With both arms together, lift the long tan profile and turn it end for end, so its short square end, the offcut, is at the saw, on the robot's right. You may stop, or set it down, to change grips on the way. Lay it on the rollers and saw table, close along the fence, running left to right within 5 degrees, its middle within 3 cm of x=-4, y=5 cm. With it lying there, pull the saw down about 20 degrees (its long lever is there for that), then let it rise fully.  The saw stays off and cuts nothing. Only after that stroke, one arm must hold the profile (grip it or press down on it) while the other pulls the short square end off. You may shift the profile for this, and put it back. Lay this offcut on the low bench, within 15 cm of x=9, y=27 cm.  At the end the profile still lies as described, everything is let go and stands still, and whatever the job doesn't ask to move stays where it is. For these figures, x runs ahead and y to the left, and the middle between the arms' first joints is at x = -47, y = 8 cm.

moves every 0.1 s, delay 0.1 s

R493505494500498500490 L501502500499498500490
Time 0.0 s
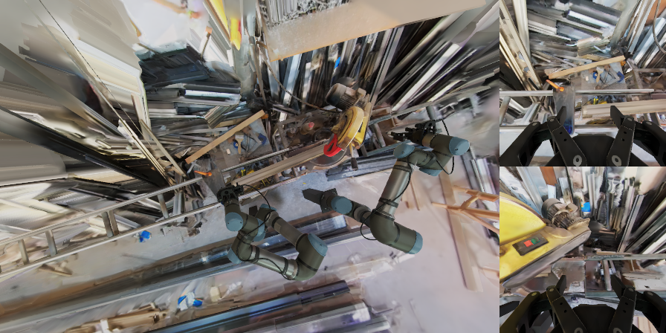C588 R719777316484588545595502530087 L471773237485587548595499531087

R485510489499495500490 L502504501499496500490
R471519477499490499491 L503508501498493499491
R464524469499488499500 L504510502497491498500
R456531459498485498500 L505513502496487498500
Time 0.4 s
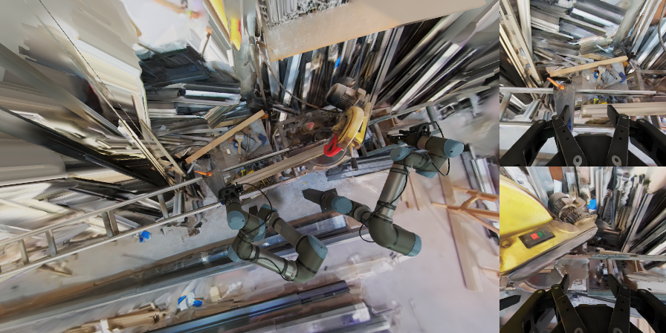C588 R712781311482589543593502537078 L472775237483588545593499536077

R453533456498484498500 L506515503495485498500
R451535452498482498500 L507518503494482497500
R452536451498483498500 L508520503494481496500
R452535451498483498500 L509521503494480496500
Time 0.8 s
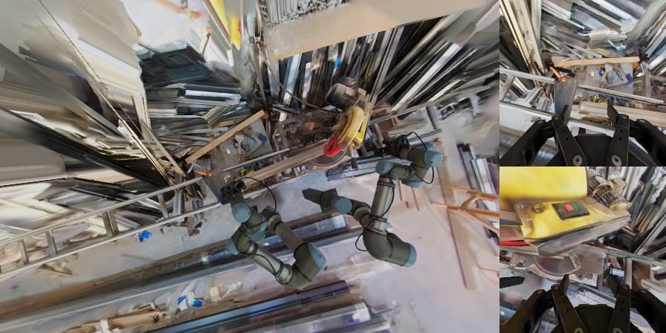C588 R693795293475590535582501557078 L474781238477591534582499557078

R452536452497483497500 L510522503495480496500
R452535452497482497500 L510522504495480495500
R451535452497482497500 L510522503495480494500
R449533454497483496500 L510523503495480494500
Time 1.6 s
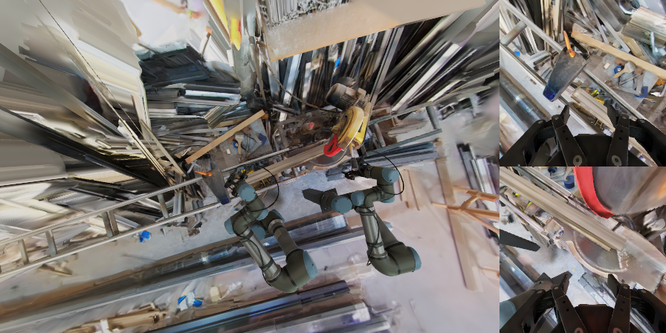C588 R656819260472595516550500587078 L481797240479597511544499590078

R434524471497483493500 L511525503497480493500
R430520478497483492500 L511526503498480493500
R429517483497484492500 L512527504498480493500
R427515491497484491500 L512528504498480493500
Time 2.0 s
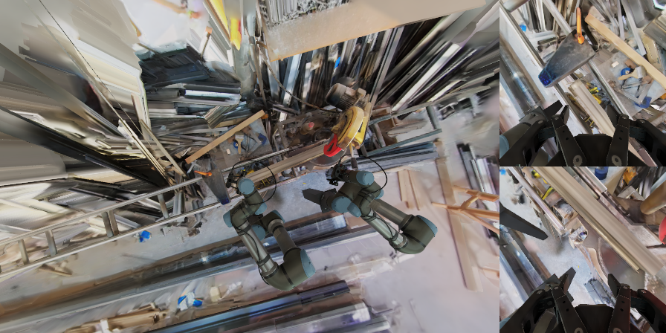C588 R634827252478597508533500594078 L485805241485599504523500597078

R426513496498484491500 L512529504499480492500
R425510504498483490500 L512531504500479492500
R425509509499483490500 L512531504500479492500
R427509517499482489500 L512533505500480493500
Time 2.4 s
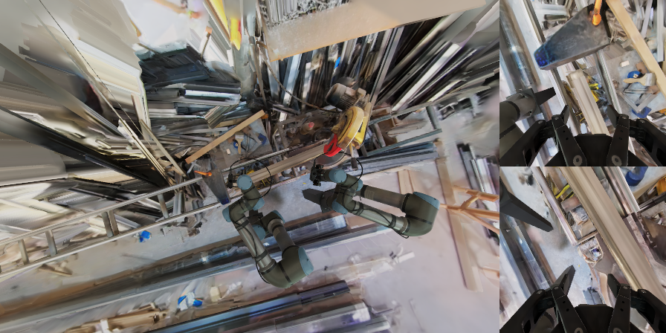C588 R604831251491600501510500600078 L490817243495600500494499600078

R428510520500482490500 L512534504501481493500
R430512527500480489500 L512534504501483494500
R432513531501479489500 L511532504501484494500
R441514535502479490500 L509527504501488495500
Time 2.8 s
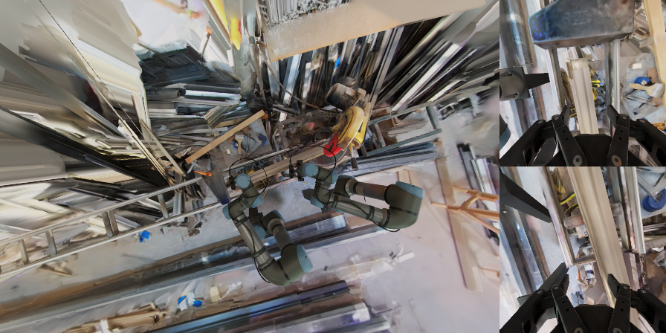C588 R578836260504600500485500599078 L494829244503600501473500596078

R450514535502480492500 L507523503501490496500
R466512528502484494500 L504516501501494498500
R476509522501488495500 L503513501500496499500
R490505511501494498500 L501506501
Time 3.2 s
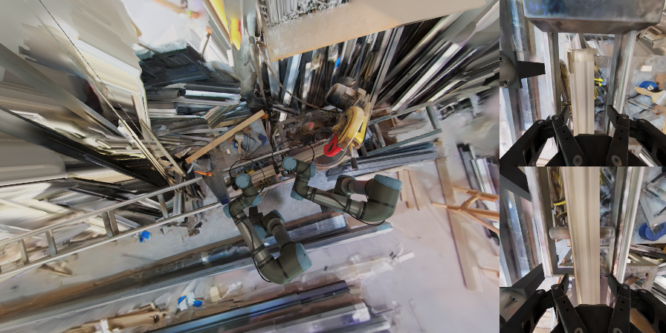C588 R564840271512599505465500594078 L496836245506600502464500593078

R496502505 L501503501
hold
hold
hold
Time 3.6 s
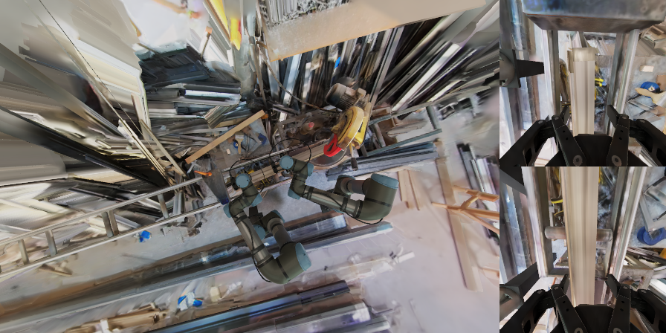C588 R563840272513599505463500593078 L496836245506600502463500593078

hold
R500503500 L506502502501500498500
R501507499 L511505503502500496500
R501513498 L521510506503500493500
R502517497 L527513508503500492500
R502521497 L534520511504500491500
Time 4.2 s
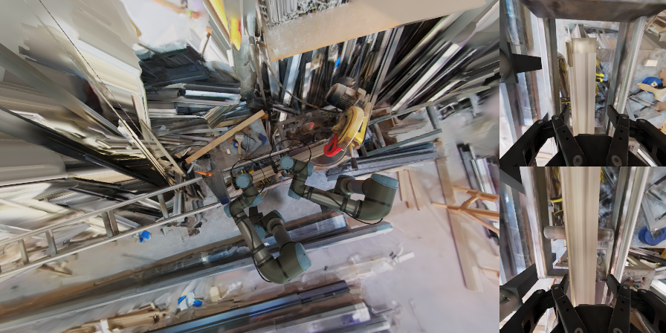C588 R563844271512599505462500593078 L503839247513599505463500593078

R503522497 L537525511504500490500
R502521498 L533528510503500491500
R502517499 L527527508502500493500
R501514499 L517523505501500497500
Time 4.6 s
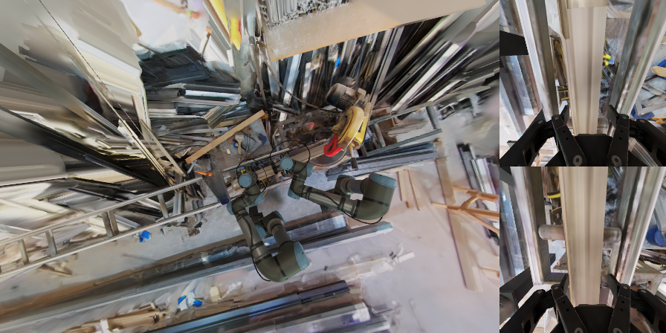C588 R564851271512599505462500593078 L514848251524597509463500593078

R502513499 L512519503
R501512500 L507514502500500499500
R501510500 L505513502
R500506500500501499460 L503508501500500499460
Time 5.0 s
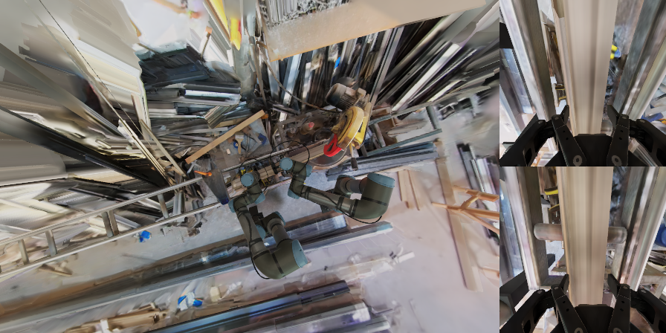C588 R565855271512599505463500593078 L518855252526596510463500593078

R501503500500501499460 L501503501500500500460
R500500500500501499460 L500499500500500500460
R500498500500500500460 L500498500500500500460
R499498500500500500460 L500498500500500500460
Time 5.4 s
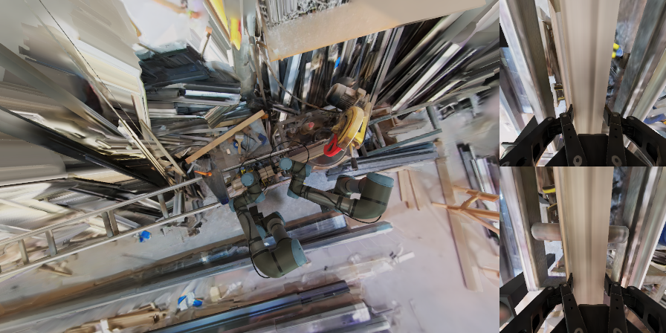C588 R565855271514599505463500593058 L518855252526596510463500593058

R499499500500500501460 L500498500500500500460
R499499500500500500460 L499499500500500500460
hold
hold
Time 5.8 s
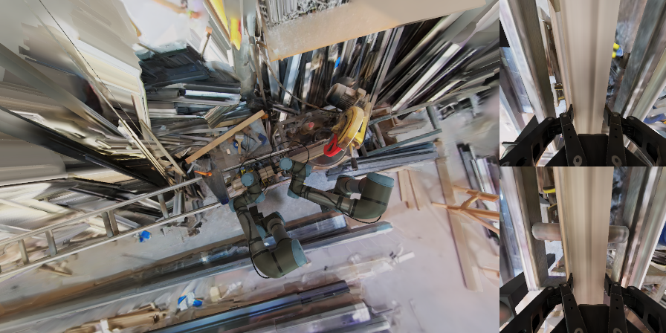C588 R565855271513599505463500593058 L518855252526596510463501593058

hold
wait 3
R500493500 L500492501
R500485501 L500485502
R498474504500503501490 L496473509500503501490
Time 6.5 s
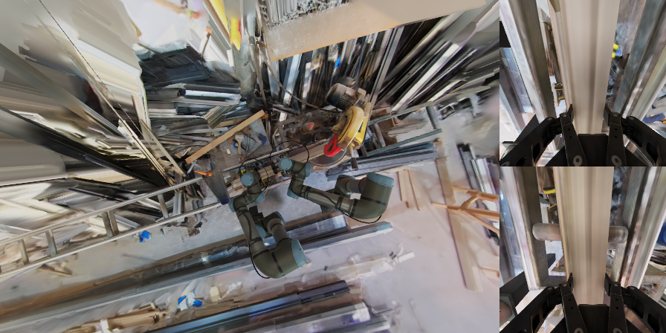C588 R565853271514599505463500593058 L518853252526596510463501593058

R496468507499505502490 L493467516500505502490
R490467512499511503490 L484464531500511502490
R486470516499515503490 L479467541500515502490
R479476518500520502490 L472473552500520502490
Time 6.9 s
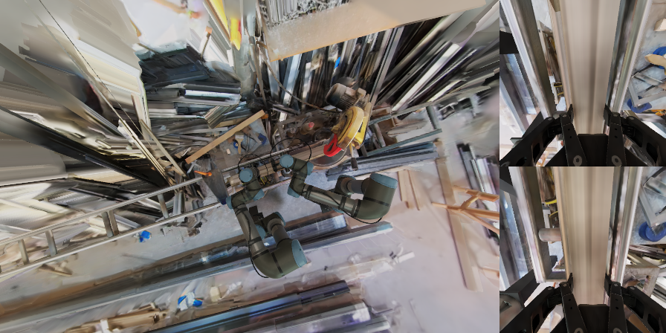C588 R562843274512599503471500596058 L514842259525597508471500596058

R477481517500521501490 L471478554499521502490
R476486514500523501490 L473485553499523501490
R477488511500523501490 L477489551499523500490
R480491506500523500490 L484493546500524500490
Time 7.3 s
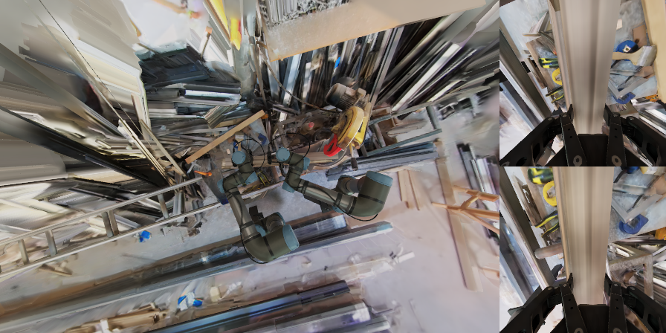C588 R553836280510599500502500600058 L503833281524597500501500600058

R483492503500523500490 L488495543500524500490
R488495496500523500490 L497497535500524500490
R491496492500523500490 L503499531499523499490
R497498485499523499490 L512501522499523499490
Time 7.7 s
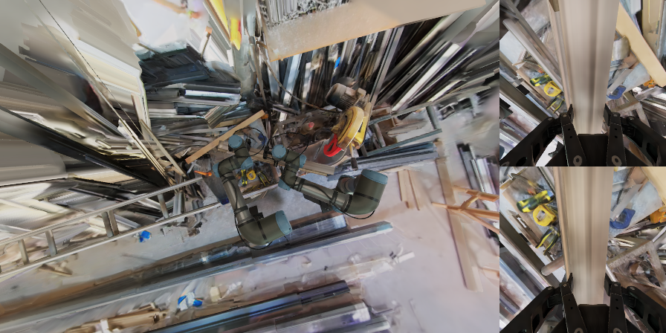C588 R548834279510599497530500595058 L500831295523597493531500595058

R500499482499523499490 L518503517499523499490
R506501475499524499490 L527505510499524499490
R508501473500524500490 L532506507499524499490
R510502471500523500490 L537508501499523499490
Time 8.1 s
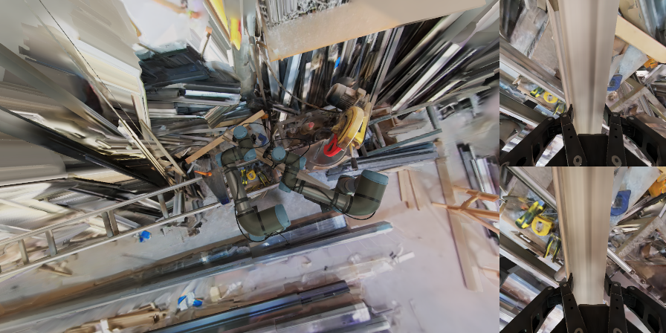C588 R549834271510599493557500582058 L507832300521597486557500582058

R510503470500523500490 L539508498499523499490
R511503471500522499490 L540509496498522499490
R510502472500522500490 L541508495498522499490
R507502478500518500490 L535507494498519499490
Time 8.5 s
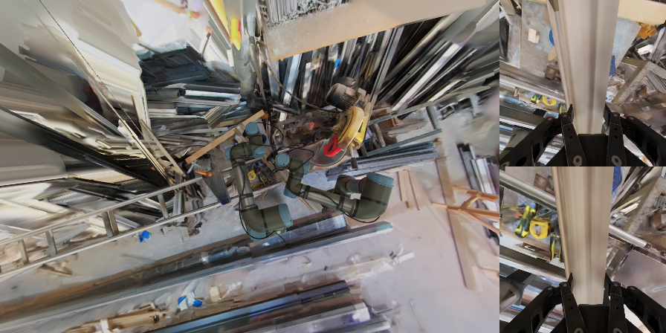C588 R553836261509599490575500566058 L519834300517597481575500566058

R505502481499516500490 L531506494498516499490
R503501488500511500490 L522505495498511499490
R503500491500508500490 L518504495499508500490
R501499496500504501490 L509503497499504500519
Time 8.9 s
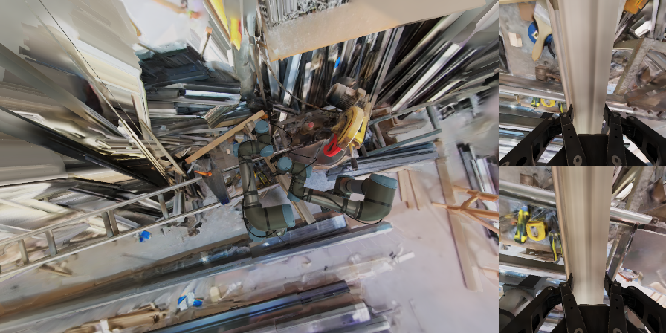C588 R555837254508599488587500550058 L529836299514596477587500550058

L505503498499502500519
L503502498499501499519
L502501500500500500515
L502501500
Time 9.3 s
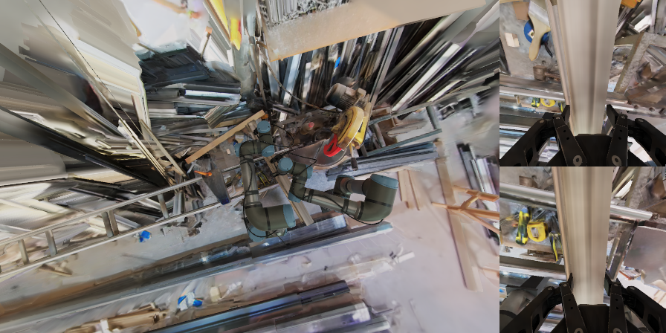C588 R555837254507599487587500548058 L530836298514596476588500548077

hold
hold
L498492501
L495483502
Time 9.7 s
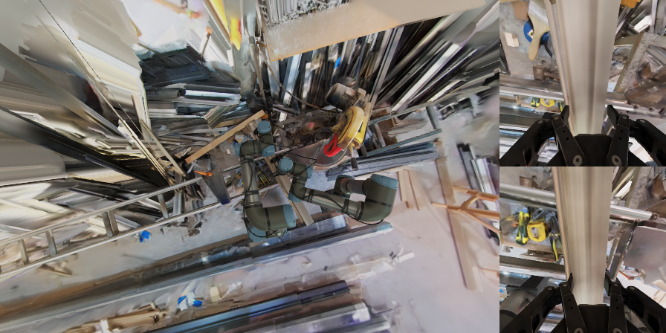C588 R555836254507599487587500548058 L531836298513596476587500549078

L485470494501499500500
L475463485503499501500
L465468464504498502500
L462479451505497503500
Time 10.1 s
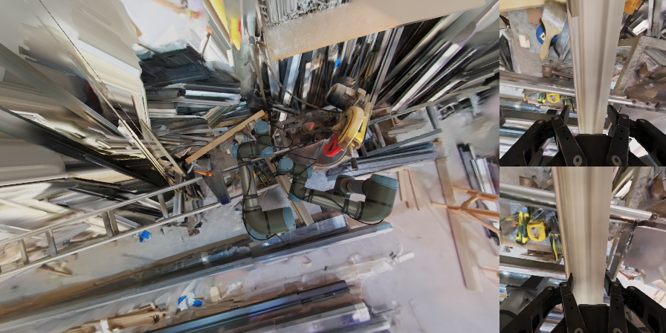C588 R555836254507599487587500548058 L524825293513597478587500549078

L463491438505497503500
L468495436506497503500
L477499432506498504500
L484500430506497504500
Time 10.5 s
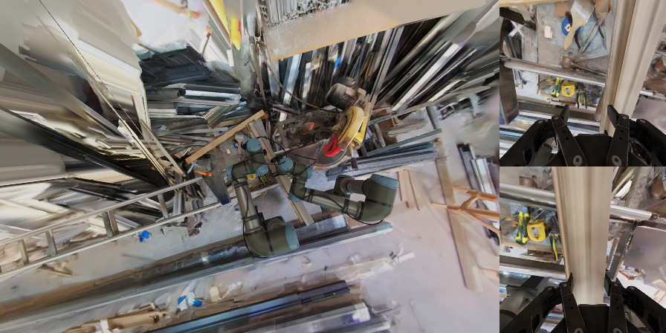C588 R555836254507599487587500548058 L512823270510598485585500552078

L496499429506498504500
L504499429506498504500
L515498431507499505500
L520498433508499505500
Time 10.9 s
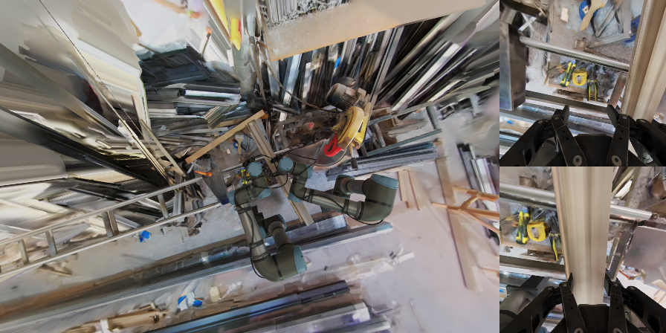C588 R555836254507599487587500548058 L512823247505600492584500554078

L528497435508500505500
L532497437509500505500
L537497439509500506500
L539498440510499506500
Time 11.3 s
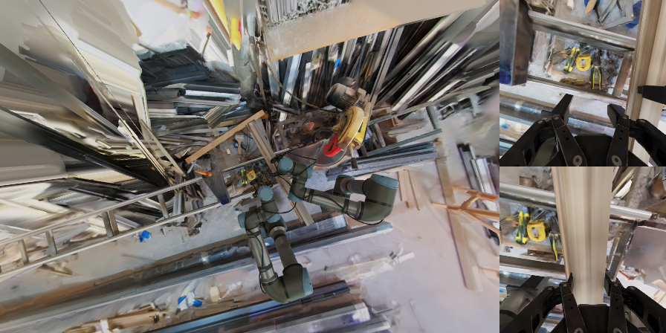C588 R555836254507599487587500548058 L524822221498600504584500554078

L543498443510500507500
L545498444510500507500
L550498449510500507500
L553499452510500507500
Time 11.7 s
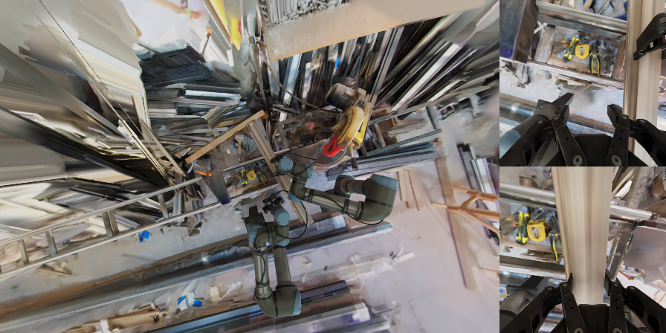C588 R555836254507599487587500548058 L540821201489598516584500554078

L560501464510501506500
L564502472510502506500
L568504492508503504500
L569506506506503503500
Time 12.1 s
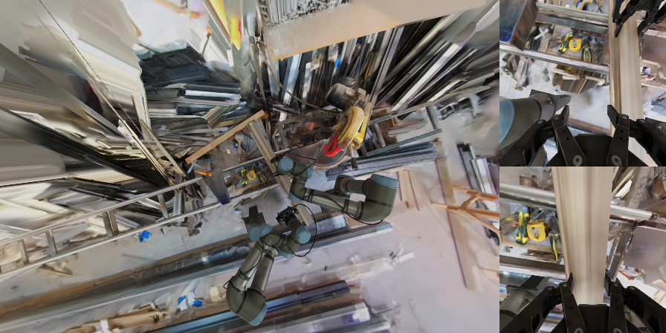C588 R555836254507599487587500548058 L559822191483595527585500553078

L559508522502503501500
L550508527500503500500
L532505526
L523504520499502499500
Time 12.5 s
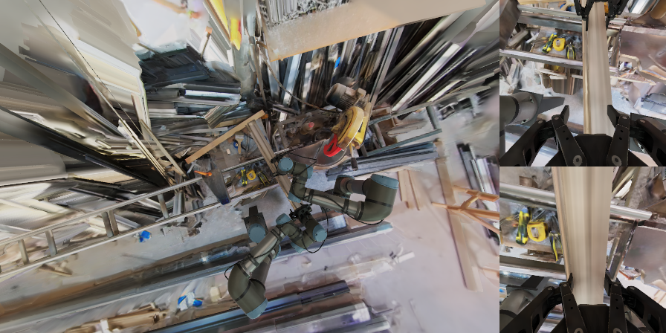C588 R555836254507599487587500548058 L581825199483594530587500549078

L510501510
L505500505
hold
hold
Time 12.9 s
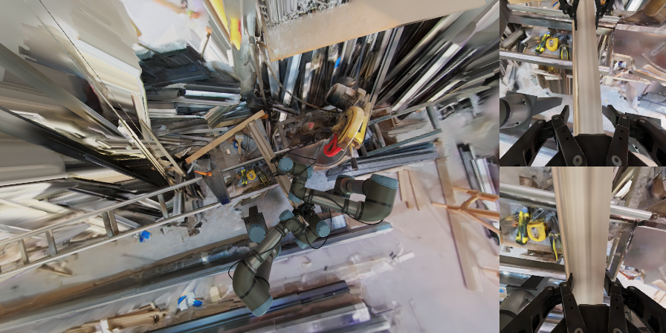C588 R555836254507599487587500548058 L584825201484594530588500548078

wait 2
L500505503501499501500
L500511504
L500520507
L500525507501499501500
L499525508
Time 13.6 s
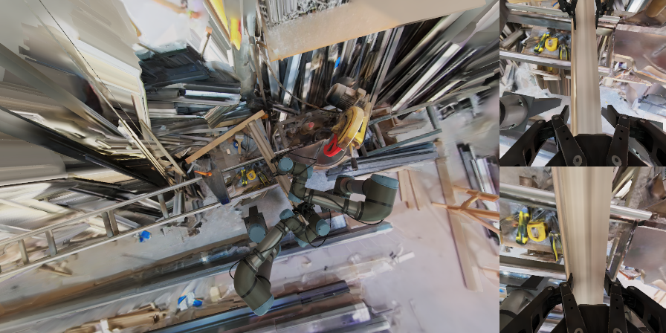C588 R555836254507599487587500548058 L584829203483594531587500549078

L497521506
L497517505
L497515504
L498509502500500500460
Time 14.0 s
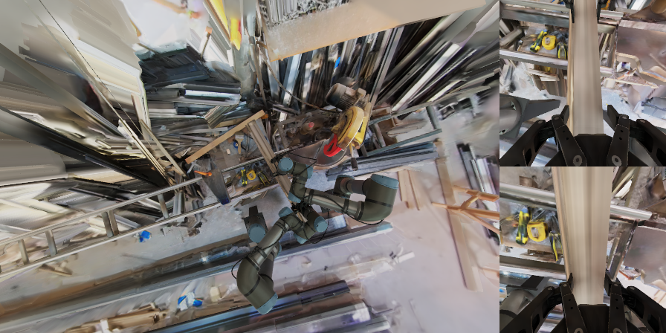C588 R555836254507599487587500548058 L584837206482593532587500550078

L499504500500500500460
L499500499500500500460
L499499499500500500460
L499499500500500500460
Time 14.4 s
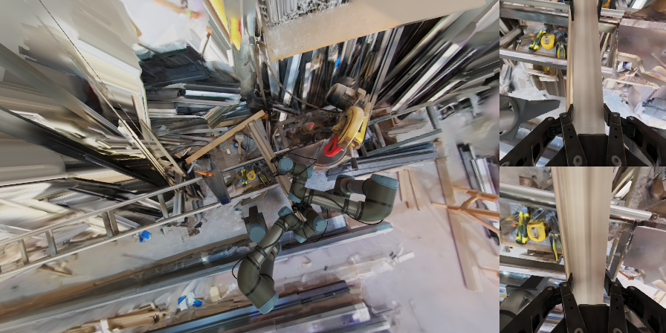C588 R555836254507599487587500548058 L583838206482593532587500550058

L500500500500500500460
L500500500500500500460
hold
R498496503500502500490 L494496501500503500490
R496493507500505499490 L488492502499505500490
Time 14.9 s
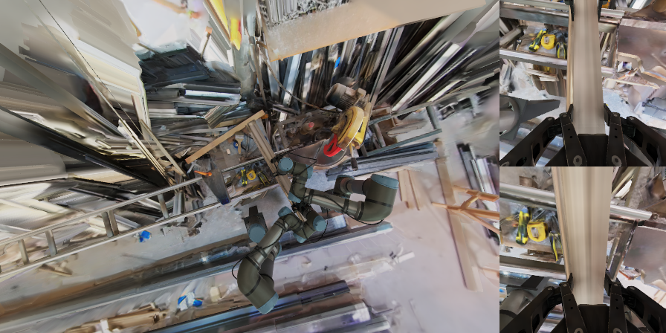C588 R555836254507599487588500548058 L583837206483593532587499550058

R492486513500509499490 L476484504499510500490
R490483516499512499490 L469480505499512500490
R488476520499516500490 L458474508499517500490
R487472522498519500490 L453471509498519500490
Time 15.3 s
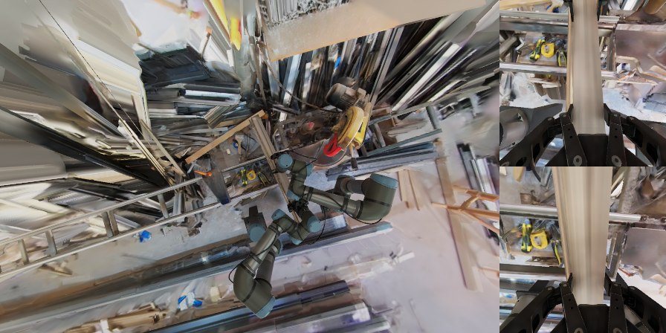C588 R552831259506599486593500538058 L575831208487594533592500539059

R486469523499521500490 L447467511498521500490
R485469522498522499490 L445467512499521500490
R485469520499522499490 L444468513499522500490
R485469518499522500490 L443468513499522500490
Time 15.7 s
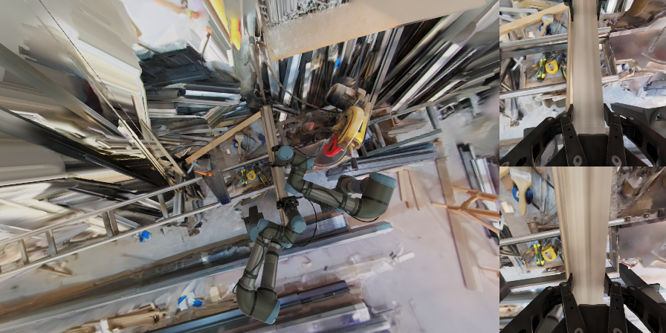C588 R547820267502599484599500513058 L556819212495594533599500514059

R486470514500522500490 L443468512499522500490
R485470511500522500490 L442468512500522500490
R484471506500523500490 L442471510501523500490
R483472502500523500490 L441472508501523500490
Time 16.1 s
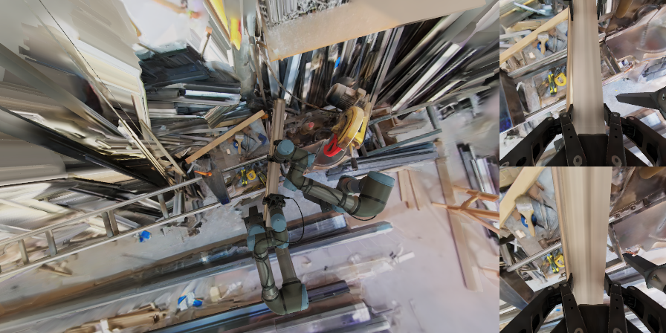C588 R541807271497599484598500481058 L532807217506594533598500482059

R481473493500523500490 L439474504501523500490
R479474488501523499490 L437474500501523499490
R477478478501523499490 L436480494501523499490
R475480472502523499490 L436483490501523499490
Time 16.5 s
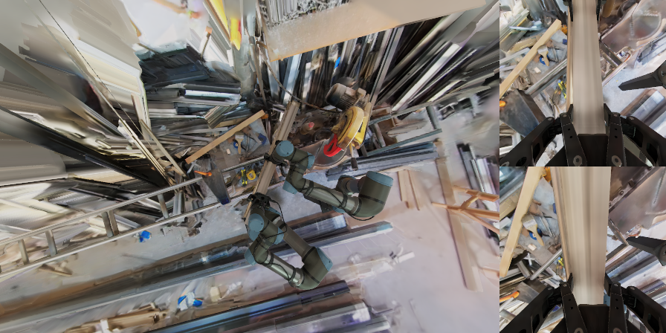C588 R534798267493599485589499454058 L510797218516594531589500455059

R473488463502523500490 L437492485501523500490
R472494458501523500490 L436497482500523499490
R472511458500523501490 L439511484499523500490
R472522460499522501490 L442520488498523500490
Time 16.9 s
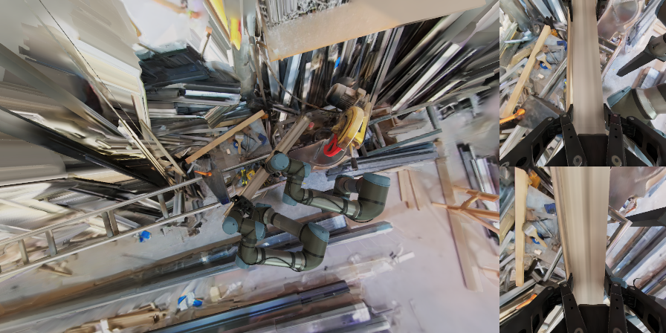C588 R525796252490599489572500430058 L487796212524594526573500432059

R478542472498522503490 L451537501498522503490
R483553481497521504490 L459546511497521503490
R498564498497519505490 L479553527497519505490
R509562508498517504490 L493552535497517504490
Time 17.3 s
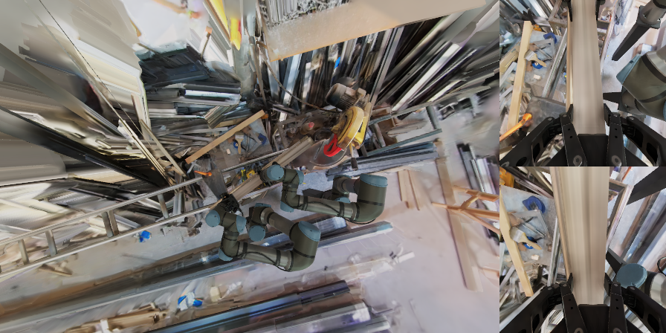C588 R518813244482598489551500414058 L471810215525595516552500415059

R527553521498513503490 L516545543498514504490
R536542527499511503490 L527538545498511502490
R546529533499508502490 L540528546499508501490
R549523534500507500490 L544525545499507500490
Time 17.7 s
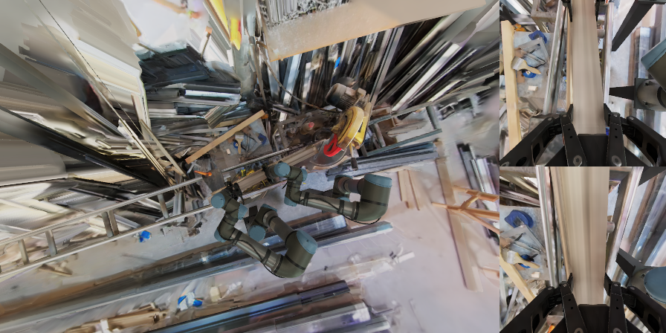C588 R530830253477597491538500407058 L479825231524597510539500408059

R552517535500506499490 L549520543500505499490
R553515535501505498490 L550520542500505498490
R553515535501504498490 L551522539501504497490
R552516535502503496490 L551525538501503496490
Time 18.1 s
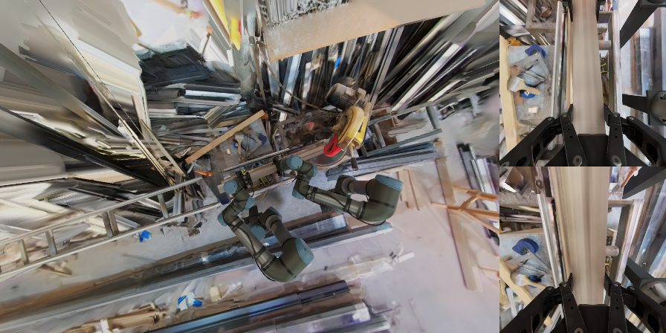C588 R549836265479597492532499405058 L496832247526596509533500406059

R544522529502502495490 L543533531501502495490
R537527525502502494490 L536539526501502494490
R522531515501501496490 L523541515501501495490
R514531510501500497490 L515538509501501497490
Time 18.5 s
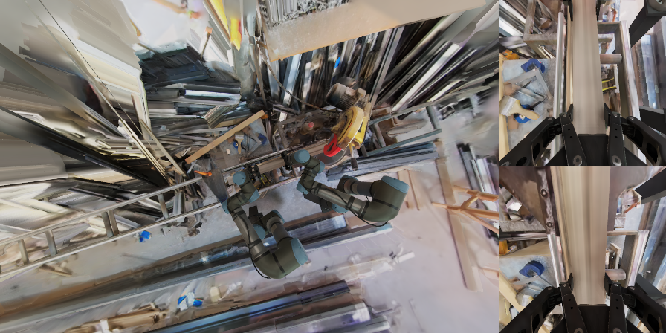C588 R561843274484598495530500405058 L509843256531594510531500405059

R505525504 L506529502
R503519503 L504522501
R501514501 L502515499
R501513501 L502513499
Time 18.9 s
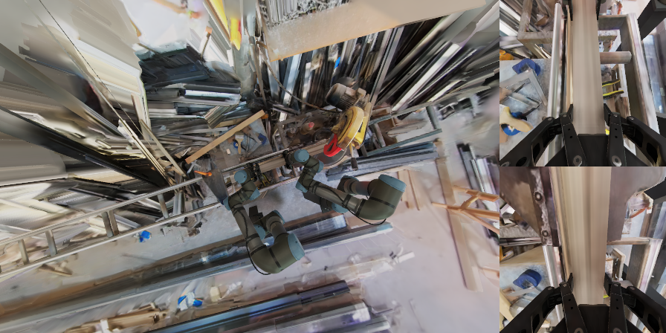C588 R564852275485599495530500405058 L511853258533594511531500405059

R501508501501500499516 L502508499500500499514
R500505501501500499516 L501505499500500499513
R500502501500500499516 L501502499500500499513
R500502500500500500511 L501502499500500500510
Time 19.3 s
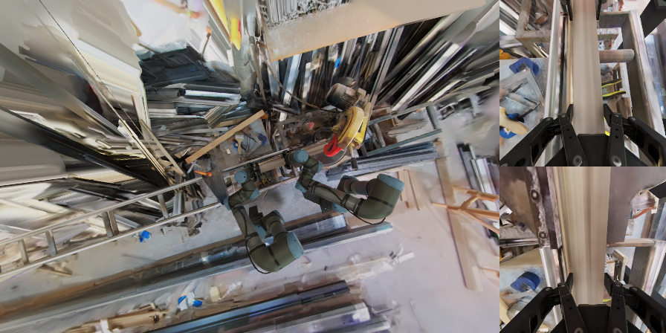C588 R564854276486599496530500405074 L511855258534594511531500405071

hold
hold
hold
hold
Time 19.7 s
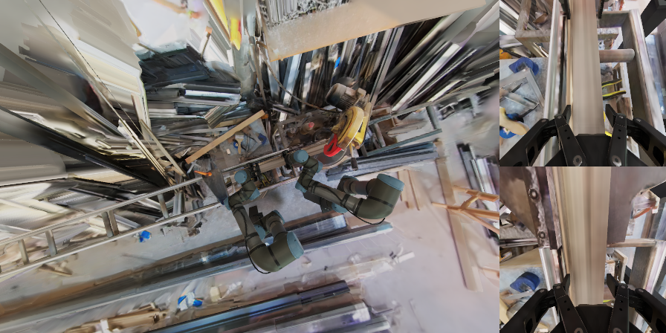C588 R564855276486599496530500405074 L511855258534594511531500405071

R501490501
R503480501
R508460503500499498500
R512448503501498497500
R518434505502497494500
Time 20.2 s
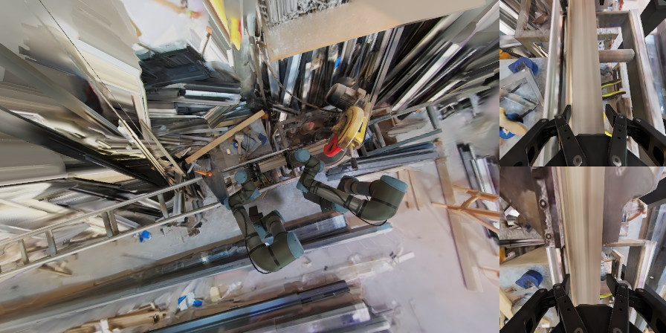C588 R566843276488599496531499405074 L512855258534594511531500405071

R522431505503495492500
R526428506505493488500
R528429506506491487500
R531430505506490487460
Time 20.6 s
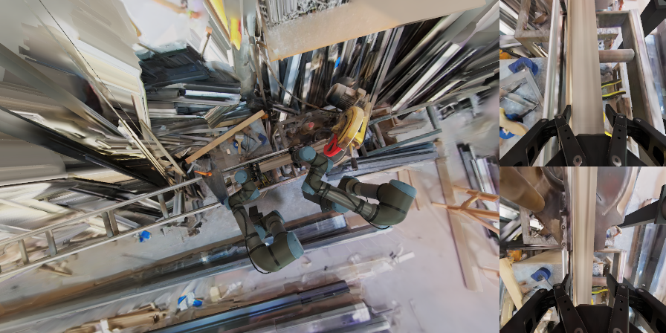C588 R575818278502600501538500408074 L512855258534594511531500405071

R532431506506488487460
R533432505506486488460
R533431506507485490460
R534431505505484493460
